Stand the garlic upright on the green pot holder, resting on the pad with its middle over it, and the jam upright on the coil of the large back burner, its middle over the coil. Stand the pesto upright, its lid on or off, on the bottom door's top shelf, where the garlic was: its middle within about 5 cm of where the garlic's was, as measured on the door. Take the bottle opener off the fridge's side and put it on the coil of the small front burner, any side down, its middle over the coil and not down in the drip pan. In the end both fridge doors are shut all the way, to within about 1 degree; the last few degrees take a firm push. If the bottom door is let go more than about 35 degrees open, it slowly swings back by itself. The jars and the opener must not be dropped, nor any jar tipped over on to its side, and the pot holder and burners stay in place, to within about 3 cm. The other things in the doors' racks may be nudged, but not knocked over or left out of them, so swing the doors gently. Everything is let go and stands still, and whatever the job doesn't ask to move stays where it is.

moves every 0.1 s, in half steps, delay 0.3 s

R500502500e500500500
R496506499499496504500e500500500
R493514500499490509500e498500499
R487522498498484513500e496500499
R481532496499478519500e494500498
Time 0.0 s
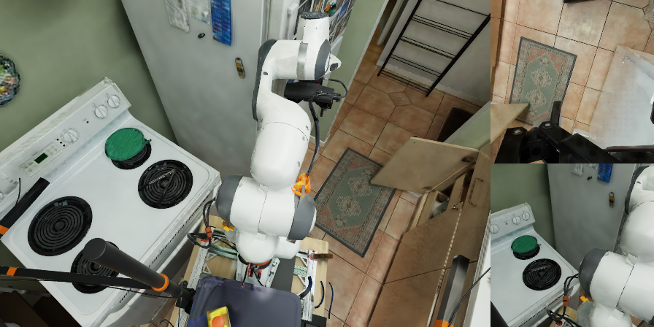C559 R557685410515598489408518536089e510638305

R479538495500472524500e492500497
R475544497502466528500e491500496
R471548499506462533500e488500496
R467550502509458536500e485502497
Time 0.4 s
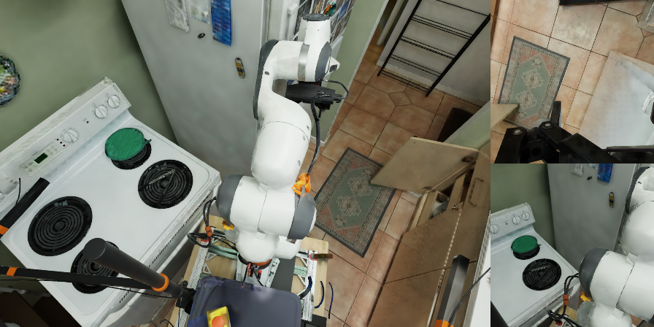C559 R555688410510599489405513528089e510638305

R466552503514456536500e483502496
R465552505518454537500e482502495
R464552506522454538500e482502495
R464548506527454538500e479502495
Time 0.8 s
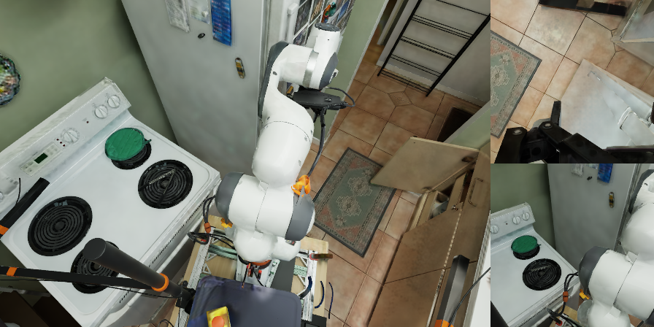C559 R550695409495599490401496510089e509638306

R464546509532454537500e479502495
R468542512538454536500e477502494
R471538514542456534500e477502494
R475532514547460530500e476502493
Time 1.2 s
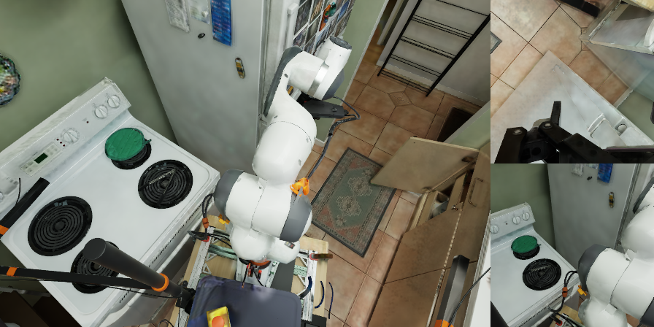C559 R545702410476597495404476486089e508638306

R479528517551464528500e473502493
R483524517553468525500e473502493
R487522518557472520500e473504493
R493518520557476516500e471504492
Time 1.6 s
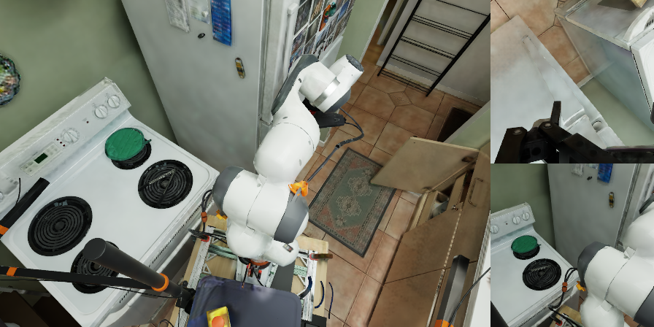C559 R541707413457590506416463459089e507638307

R499514519558480511500e471504492
R503510517556484507500e471504492
R506508516555488505500e471504492
R510506514553492501500e471504492
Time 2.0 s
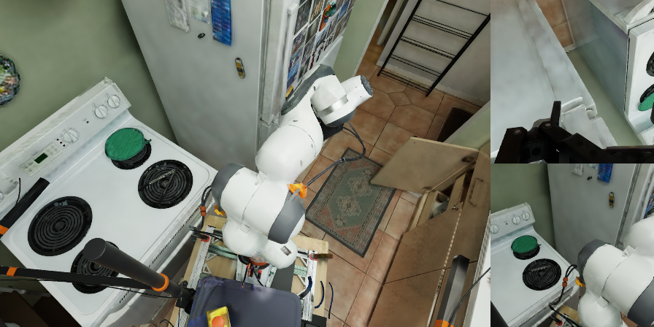C559 R540711416444580520429466438089e506638308

R512504514548494497500e471504492
R514504512544496496500e473504493
R513502509538498495500e473504493
R511500508533500494500e475504494
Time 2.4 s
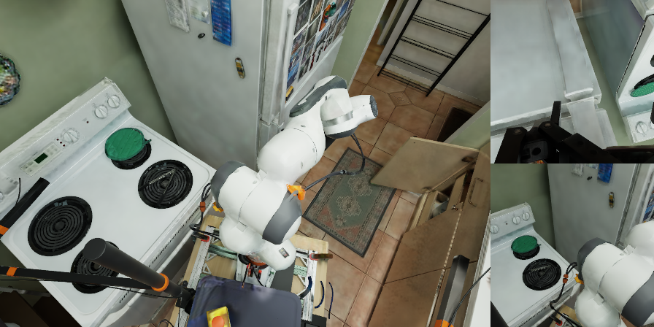C559 R541712419438570535436480426089e505638309

R508500506526502494500e476504493
R505498503519502494500e476504493
R502496501513502495500e477504491
R500496500509504494500
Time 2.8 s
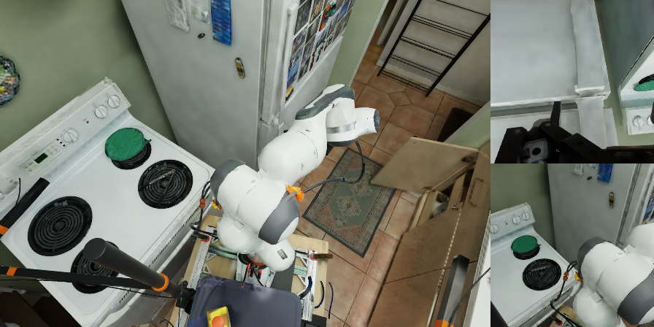C559 R543713420437563545437493422089e504638309

R500496500508504496500
R498496499506504495500
R498496499505504496500
hold
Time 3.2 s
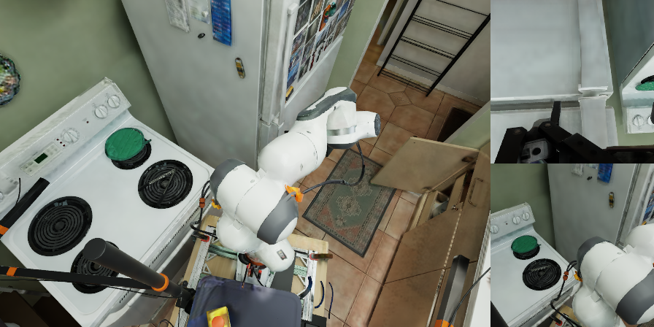C559 R544713421437562548438497422089e503638309

hold
hold
hold
hold
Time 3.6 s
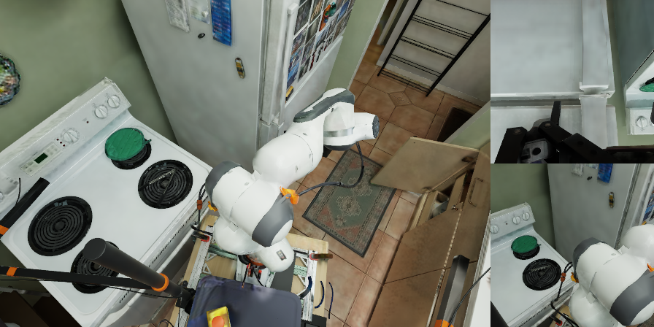C559 R544713420439562550436500423089e501638308

hold
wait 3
R490528510499498502473
R479554520499498502473
R467576526499498502477
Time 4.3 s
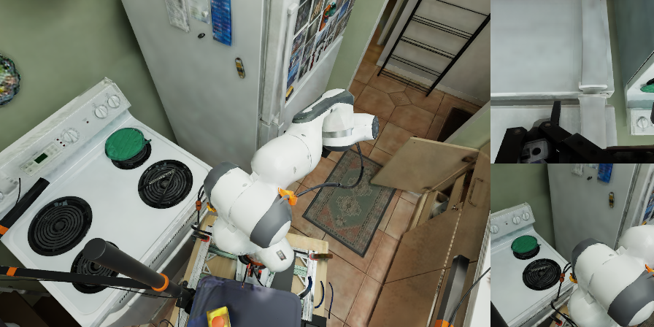C559 R544713420440562551436500423089e500639308

R461588529499498502486
R458588529499498502495
R461572529
R462556530
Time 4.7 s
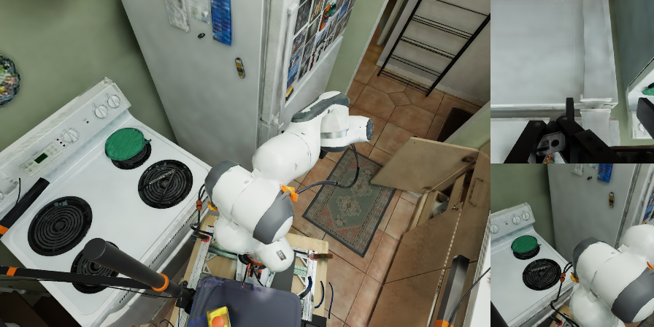C559 R541719423440562551436500423064e501638310

R468538524
R472526522
R482514515
R489508509
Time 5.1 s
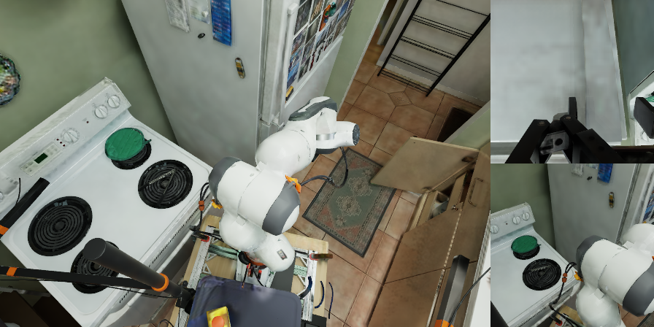C559 R536730426439562550436499423062e504638313

R494502505
R494502505
R494502505501498498460
R495502504501498498460
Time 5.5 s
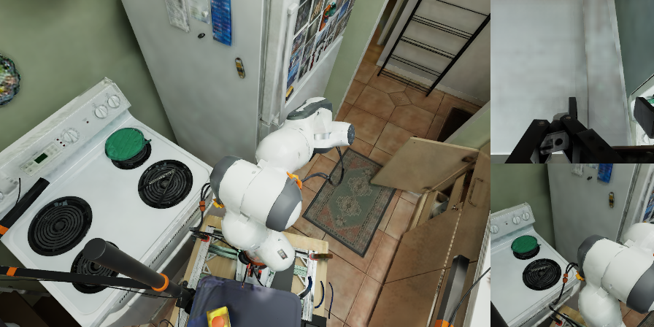C559 R534733428439562550436499423062e505638314

R493500503500498500460
R496500502500500500460
R497500500500500500460
R493500495499498502464
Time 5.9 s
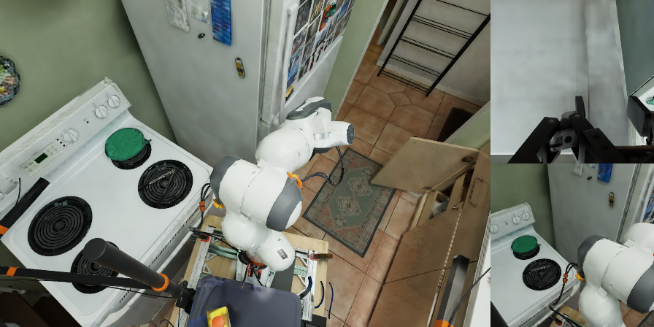C559 R533733429440562550436500423044e505638314

R493500495499498502464
R495500497499498502464
R495500497
R495500497
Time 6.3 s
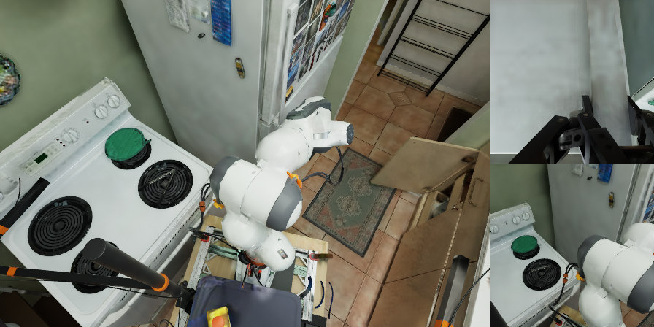C559 R534733429440562551436501423036e505638314

R495500497
R495500497
R500500493
R507500490
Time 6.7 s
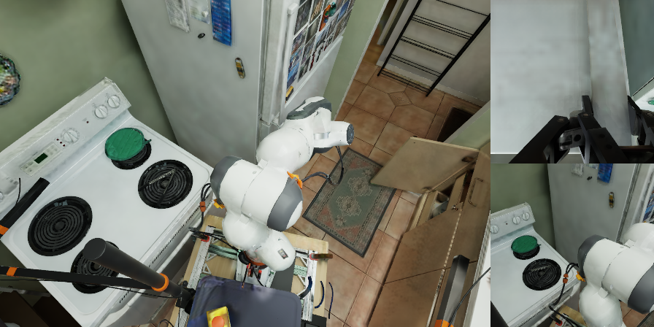C559 R534733429440562551436500423036e505638314

R525500478
R543500469499496502490
R571500454
R594500442498494499490
R616500432
R602500442
R603500443498500499490
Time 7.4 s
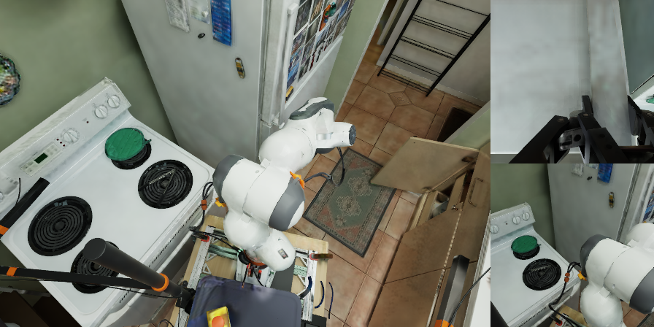C559 R536733428438561550437500422036e507638314

R597500448498498499490
R596500450497494500490
R599500452497494500490
R608500451497494500490
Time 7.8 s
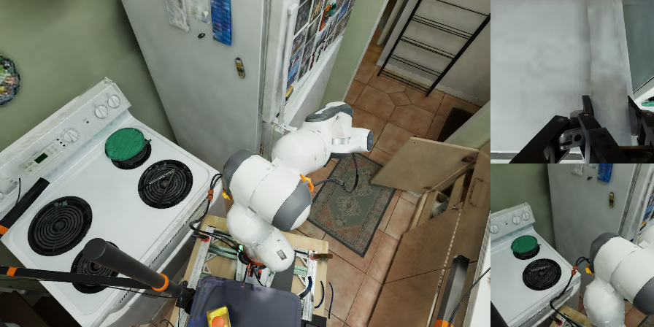C559 R549733421439561550437501422035e512638316

R615500451
R622500451496496499490
R626498452
R628498453497496498490
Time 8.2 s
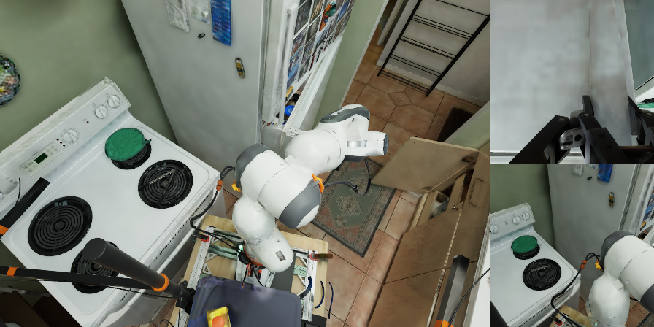C559 R560733416437561548440501420035e518638319

R598498464
R599498467
R601498468
R609498466497496500490
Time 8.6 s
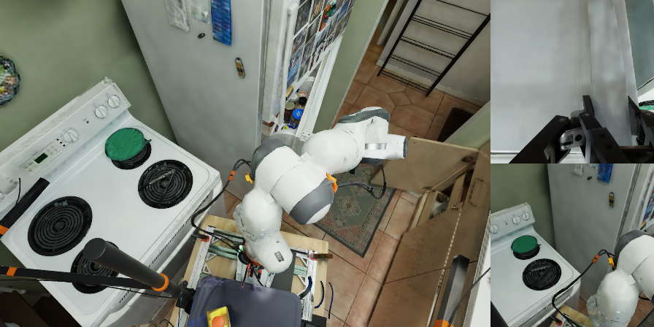C559 R574733412436562547441501419034e526639322

R621498467
R633498466498496499490
R642498468
R616498474
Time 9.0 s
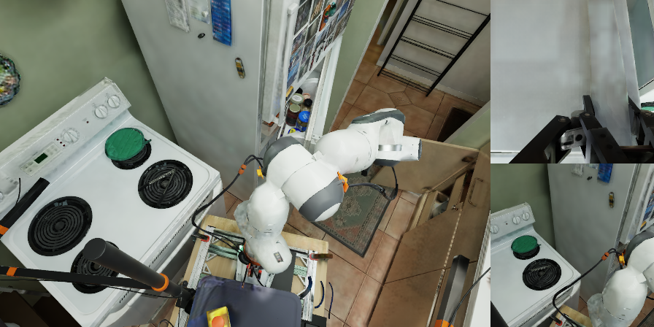C559 R584733409435561545443500418034e534641325

R615498475
R615498478500498497490
R620498479
R627498482498496499490
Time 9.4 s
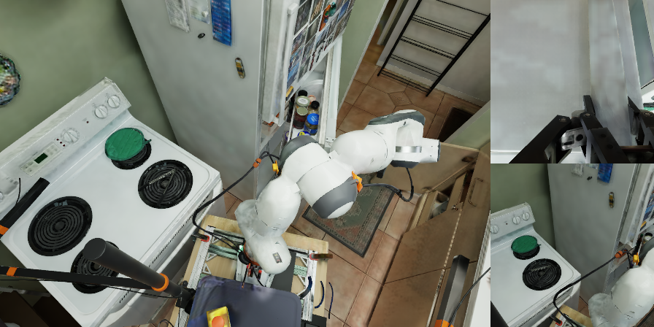C559 R598733407435561544444500417033e544645328

R638496484498496496490
R638496484
R618498488
R607498490
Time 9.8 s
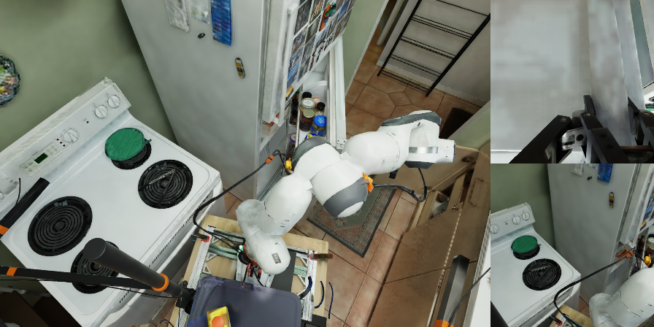C559 R609733405433561543446500416032e553651331

R592496491498500499490
R579496492
R572496492
R566496493
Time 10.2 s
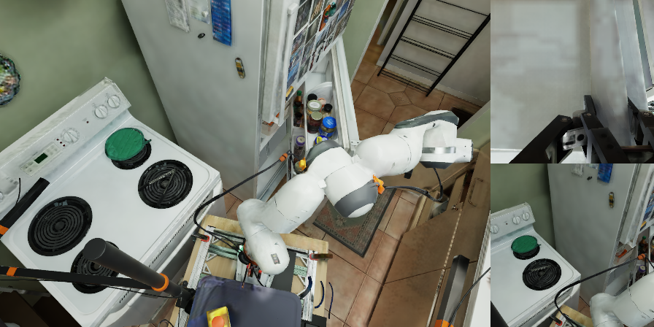C559 R622733405433562542447501415031e562658333

R562498492
R559498492497504498490
R556498493497504498490
R556498493497506498490
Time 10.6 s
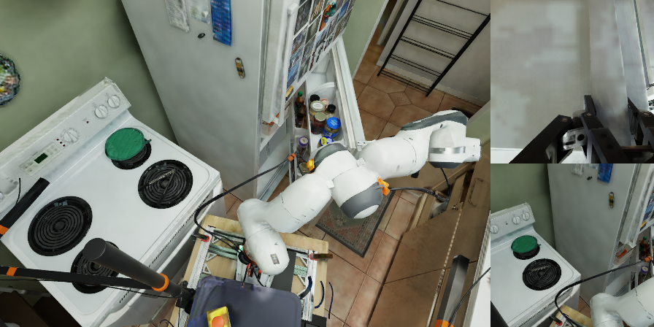C559 R628733405432561541449501414031e568664334

R555498492497506498490
R549498493497506498490
R542498493497508498490
R537498492497508498490
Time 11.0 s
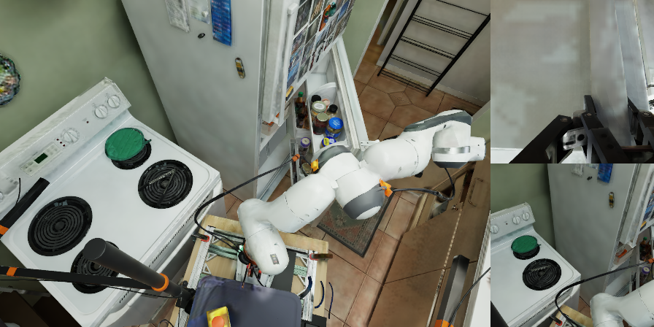C559 R631733405431561540450501413031e571667335

R535498492497508498490
R532498493497508498490
R530498492497508498490
R527498492498506496490
